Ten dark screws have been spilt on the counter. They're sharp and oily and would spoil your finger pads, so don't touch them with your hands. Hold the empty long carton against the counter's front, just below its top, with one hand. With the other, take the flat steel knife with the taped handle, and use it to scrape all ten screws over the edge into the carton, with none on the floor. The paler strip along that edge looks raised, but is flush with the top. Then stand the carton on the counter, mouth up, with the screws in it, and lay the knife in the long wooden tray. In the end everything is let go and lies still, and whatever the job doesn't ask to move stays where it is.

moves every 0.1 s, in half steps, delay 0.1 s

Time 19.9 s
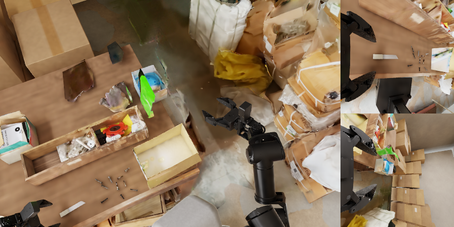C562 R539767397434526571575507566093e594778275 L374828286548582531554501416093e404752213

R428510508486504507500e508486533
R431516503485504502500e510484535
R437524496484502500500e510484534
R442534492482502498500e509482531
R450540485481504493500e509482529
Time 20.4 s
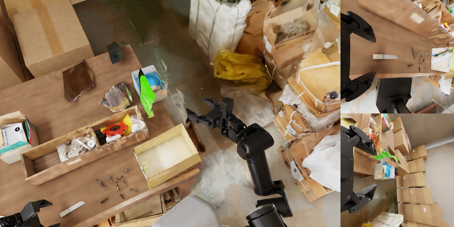C562 R522771399437533570577519561093e596774283 L374828286548582531554501416093e404752213

R456546477480504491500e509482529
R464548472480504489500e510482527
R473554468481502485500e510482527
R482554465480502482500e510482527
R491554463480502481500e508482525
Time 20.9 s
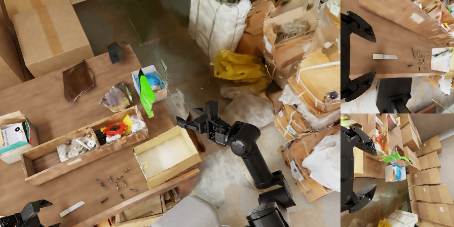C562 R513784392444551565582522554093e599770290 L374828286548582531554501416093e404752213

R497550462483502479500e509482523
R504550462485502480500e510482519
R512546462485502480500e510484517
R518544461485502478500e508484517
R521536466489500479500e508484517
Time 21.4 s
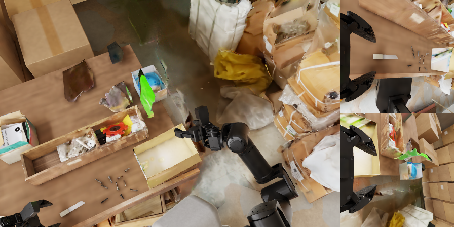C562 R515797382457570557586515548093e601765295 L374828286548582531554501416093e404752213

R522532469490500481500e509486513
R524530471490500481500e507486512
R523526473490500483500e505488512
R522520479493500486500e504490509
R521516483495500486500e504492507
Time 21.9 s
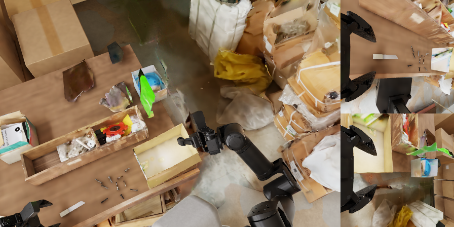C562 R520804374469581550588505547093e602762298 L374828286548582531554501416093e404752213

R518512486495500488500e502492507
R513508491498500493500e503494505
R507504496e503496503
R503502497e501498502
hold
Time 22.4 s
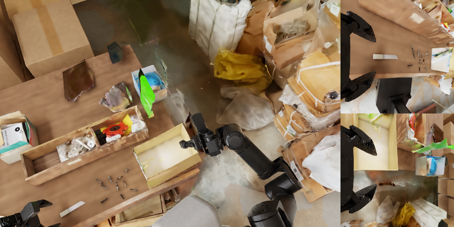C562 R524806371474584548588500547093e603761299 L374828286548582531554501416093e404752214

hold
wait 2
R500508502499500498469 L500512500498500500460
R499516504499500498469 L500522500498500500460
R497518505500500500474 L502526500500498500460
R495516503500500502488 L500524500500498500466
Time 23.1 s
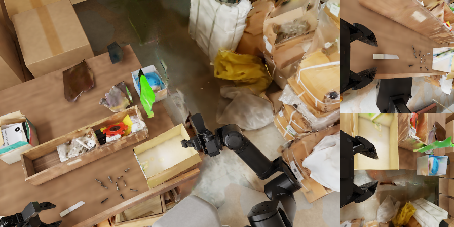C562 R524809372476584548589499547068e603761299 L374831286548582531554500416063e404752216

R498516501 L500522498500500500481
R498514501 L500520502500498500489
R498514501 L500518502
R498514500 L500516500
R498510500 L500510500
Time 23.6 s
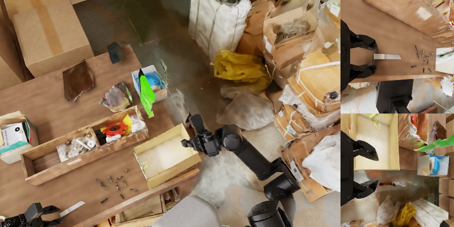C562 R523812372475584548589500547062e603762299 L374836286548582531554500416037e405752221

R498510501498498500469 L500506502
R498510501498498500469 L500504502
R497508503500500500476 L500504500
R497508503500500500491 L500504500
R495510503 L500504500e498490522
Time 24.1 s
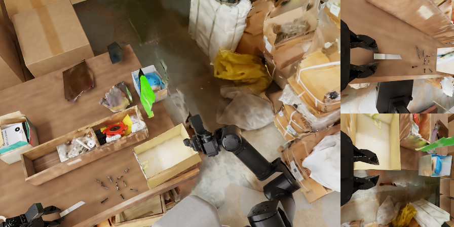C562 R523814373475585547588500547032e602762299 L374838286548582531554500416036e405751224

R497510503 L500504500e500488525
R495508503 L500504502e499486527
R497508503 L499502504e497484526
R498508501 L499500506e496484524
R498510501 L499500506e496486516
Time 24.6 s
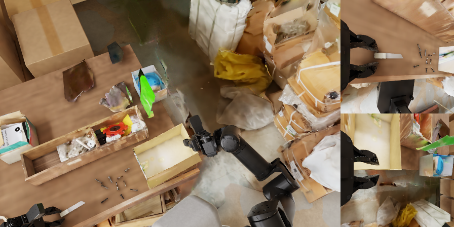C562 R523816373475585547588500547031e602762298 L374839285547583530553500415036e406750227

R498512501 L501498511505496495500
R498512501 L500502506
R498508500
R498504500
hold
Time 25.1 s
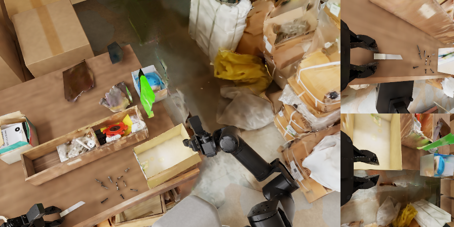C562 R523818374475585547588499547031e602762298 L374839286547582532555501416036e406749229

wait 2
L500504500500500500500
L500508500
L500508498
L501506494
L501506494
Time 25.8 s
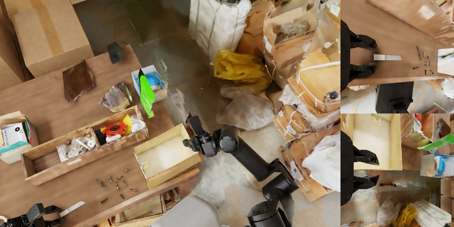C562 R523819373475585547588500547031e601763298 L374839287547582533555502417036e406749229

L501506494
L501506494
L501506494
L501506494
L501506494
L501506494
L501506494
L501506494
L501506494
L501506494
R500500500500500500484 L501502494498500500494
R500500500500500500484 L501498494498500500494
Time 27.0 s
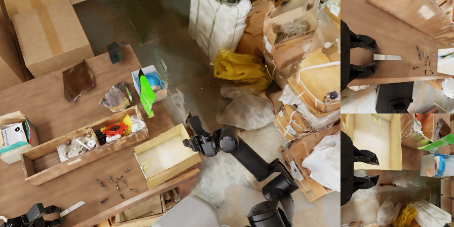C562 R523819373475585547588500547029e601763298 L374839287547582533555502417036e406749229

R500500500500500500474 L501498494498500500465
R500500500500500500481 L500500498500500502468
R500500500500500500490 L500500500500500502478
L500500498500498502480
L500500498500498500480
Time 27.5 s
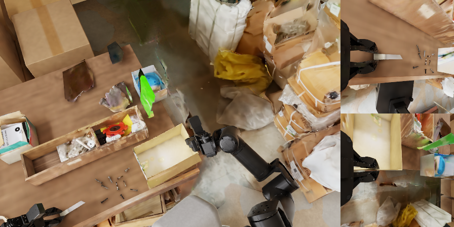C562 R523819374475585547588500547003e601763298 L374839286547582532555501416021e405748230

L500500498500498500480e502508492
R500488500 L500488498e496486509
R500476500 L503476503e487444542
R499466504 L497470495e487440536
R500462506 L498468500
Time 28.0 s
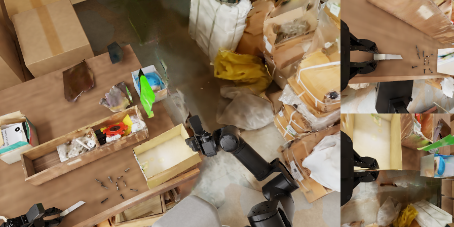C562 R523817373475585546588500547003e601762299 L374837285547582532555501417021e403741236

R501472504 L499472504
R501484504 L500484502
R501494502 L500492502
R501496502 L502494500
R501496502 L502494500
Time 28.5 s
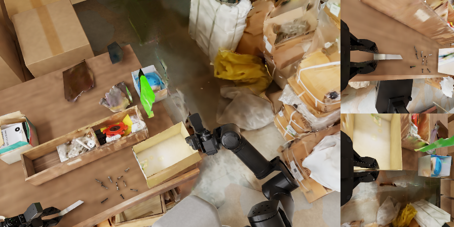C562 R522813373475585546588500547003e601762300 L374834286547582532555501417021e402735239

R501496502 L502494500
R501496502 L500494502
R501496502 L500496502
R501498502
hold
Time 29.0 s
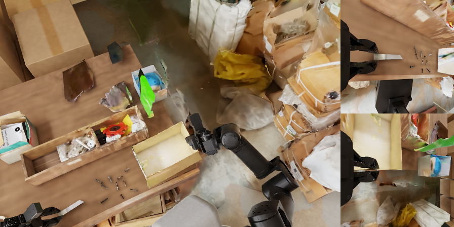C562 R522812373475585547588500547003e601762300 L374833286547582533555501417021e402734239

hold
hold
R501500488 L501500502
R500500477 L504500507
R500502467498502500498 L506500510
R500504467 L507500512
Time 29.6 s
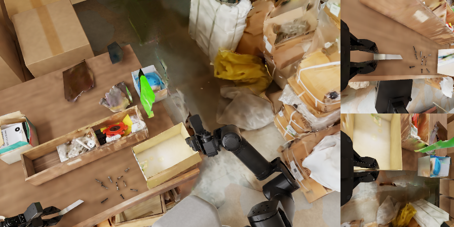C562 R523812371476585547588499547003e602762299 L374833286547582533555502417021e402733239

R496504466 L506502510
R496504466496500499498 L508502510
R496504466 L506502510
R498504467 L508500510
R499504473 L504500507
